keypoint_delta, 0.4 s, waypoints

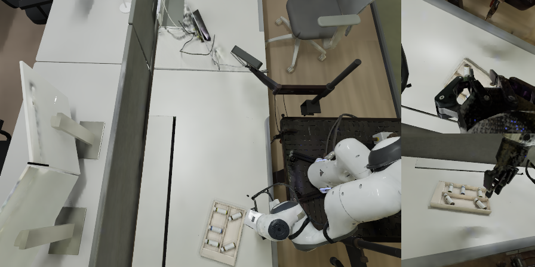R 264 1170 -81, 0 100 1, 35 1 -94, 45. Camera 1325, 0 95 30, 100 0 0

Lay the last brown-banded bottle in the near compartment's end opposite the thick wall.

done
